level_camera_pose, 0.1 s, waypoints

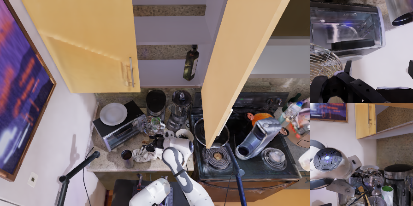R -59 1232 612, -80 49 34, -49 -21 -85, 83. Camera 1528, 0 79 61, 100 0 0
R485808403420549534451479415083

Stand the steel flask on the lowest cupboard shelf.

R476819396414547519470483406083
